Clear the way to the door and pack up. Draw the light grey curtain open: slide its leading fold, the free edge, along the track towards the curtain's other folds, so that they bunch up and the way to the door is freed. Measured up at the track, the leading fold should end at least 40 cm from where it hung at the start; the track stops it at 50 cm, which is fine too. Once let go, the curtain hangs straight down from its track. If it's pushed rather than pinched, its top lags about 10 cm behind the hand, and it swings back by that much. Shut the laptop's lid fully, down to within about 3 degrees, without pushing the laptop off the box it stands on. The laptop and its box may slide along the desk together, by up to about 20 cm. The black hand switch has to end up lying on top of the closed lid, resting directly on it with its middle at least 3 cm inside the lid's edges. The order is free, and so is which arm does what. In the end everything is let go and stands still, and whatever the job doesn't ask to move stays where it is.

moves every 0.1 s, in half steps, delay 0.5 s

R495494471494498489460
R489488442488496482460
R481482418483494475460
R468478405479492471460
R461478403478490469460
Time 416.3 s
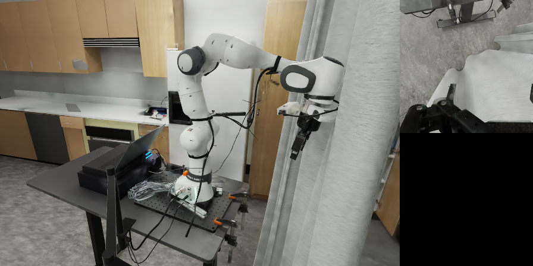C520 R588595443485598511560500580088e498512502

R459478410477490468460
R458480413477490468460
R460480412475488469465
R461480413476488470475
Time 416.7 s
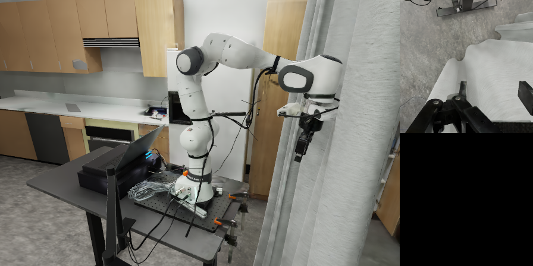C520 R589594435493600506560499580060e497512502

R463480412476488470485
R467480414476490470494
R471480416478490469500
R478480418481488469500
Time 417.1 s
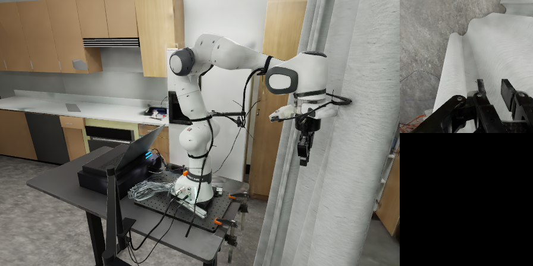C520 R586590420509600496557498582021e491512503

R485480417482488468500
R491478418483486470500
R502480416485486471500
R513482413486486473500
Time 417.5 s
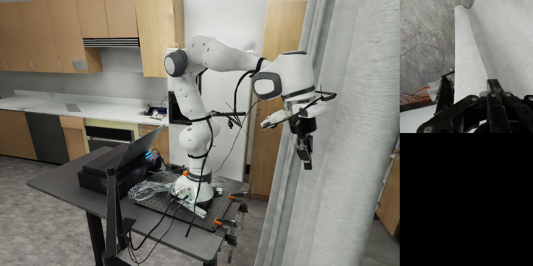C520 R582587405523596486554499584000e487513504

R520482407486486473500
R521484427489488480500
R524482422489488483500
R531478417489488483500
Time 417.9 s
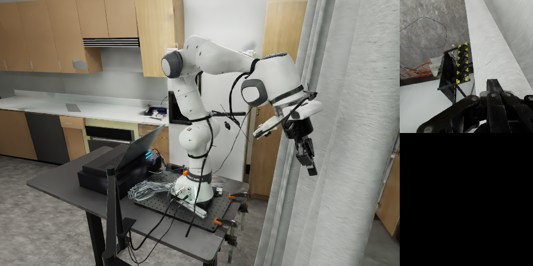C520 R579583392538590478551500586000e485513502

R533474404488486482500
R526478418489488486500
R539478418487488487500
R554478421488486484500
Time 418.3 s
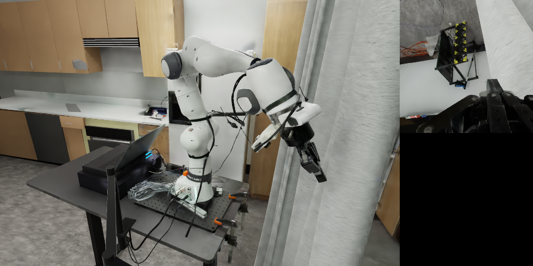C520 R580582381550583476546498589000e486513497

R559478427488486484500
R573480441489486486500
R587482458490484488500
R596482472491484489500
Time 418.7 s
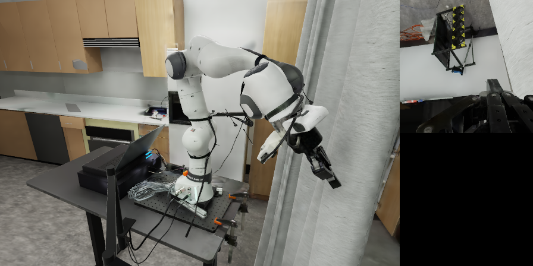C520 R584579370558577475542497591000e492513491

R596484495491484492500
R592486513492486493500
R578486524494488492500
R563486547495490494500
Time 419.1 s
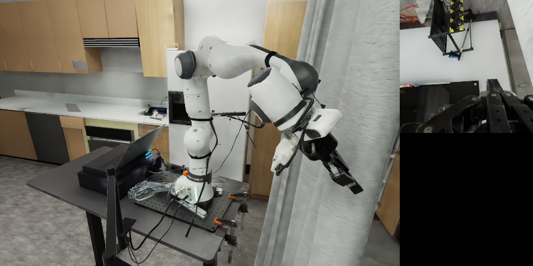C520 R592576362566571475537498593000e502513486

R548486564493492495500
R539488581495494497500
R525490572498496497500
R516492587
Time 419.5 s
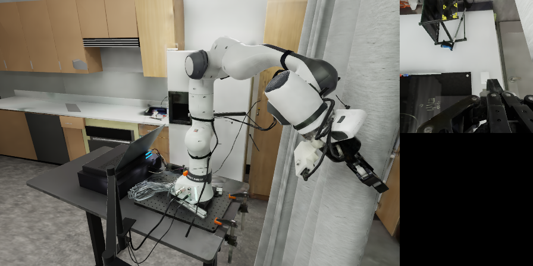C520 R605575362571567478532498595000e511514484

R509492595500496497500
R509492608
R507492595
R507492599502496499500
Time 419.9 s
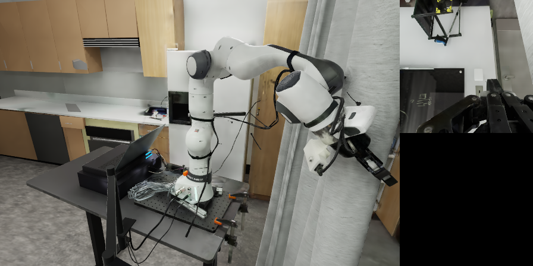C520 R614574369572566478529501596000e511514485

R508492603
R513492612
R509492595
R508492596500496497500
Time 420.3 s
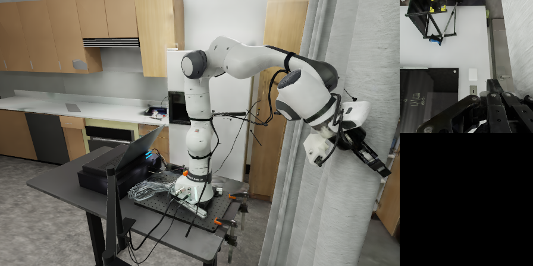C520 R618574379572566479528501596000e505513487

R505494596
R506494603500496500500
R502494588
R501494591
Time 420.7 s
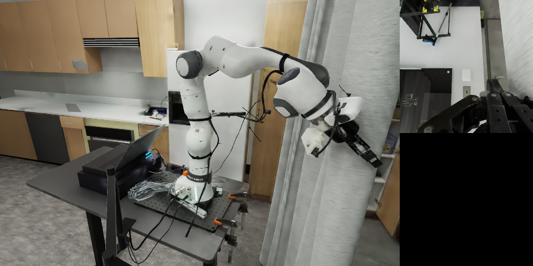C520 R622574391572566480527500596000e499513490

R501494591
R505496599498498501500
R501496584
R502498586
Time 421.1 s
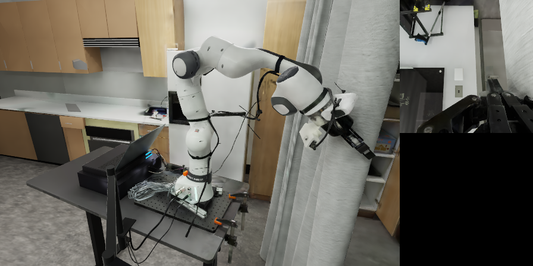C520 R625574403573566482525500597000e495513493

R500498587
R504498594498498501500
R500500580
R501500581
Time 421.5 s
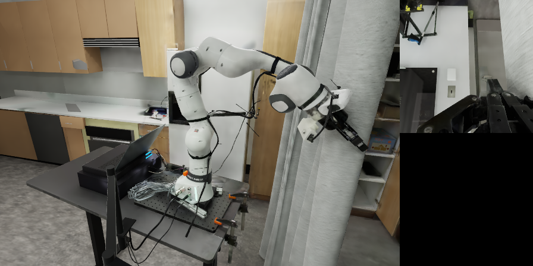C520 R629574416573566483523499597000e492513496

R501500581498498501500
R503500590
R500500574
R500500577496498501500
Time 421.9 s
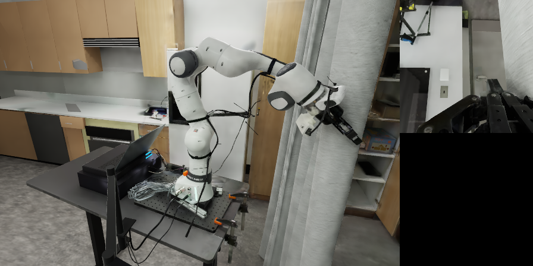C520 R632573428573567484522499598000e490513499

R501502578496498501500
R504502589496496501500
R502502573
R503500574497498500500
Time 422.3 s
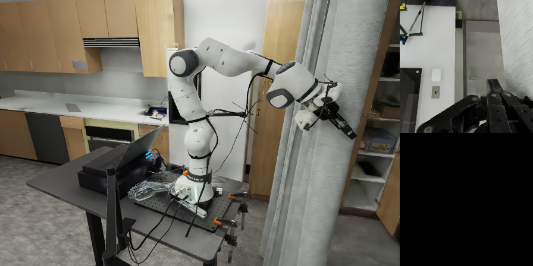C520 R635573440573567486520498598000e488513502

R503500574497498500500
R506500585497496500500
R502500570
R503500572496498501500
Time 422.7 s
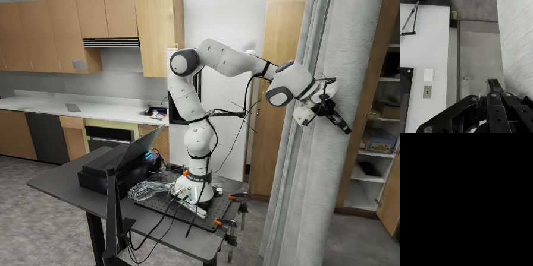C520 R639573452573567488517499598000e487513504

R506500575496498501500
R508500583496496501500
R505500567
R507500569497498500500
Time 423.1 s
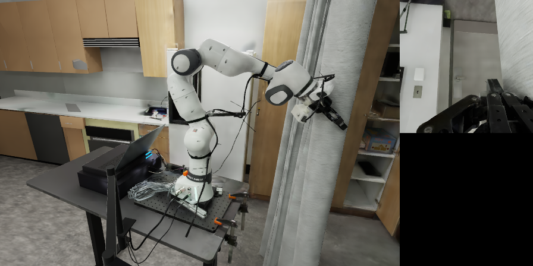C520 R642573463574567490514498599000e487513506

R509500569497498500500
R512500580497498500500
R511500565
R515498567497498500500
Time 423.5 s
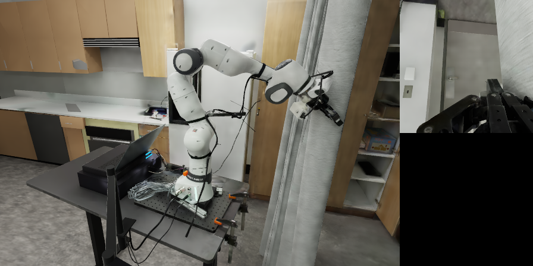C520 R645573475574567492511499599000e488513508

R519496569497496500500
R525496580
R524496562
R528496567497498500500
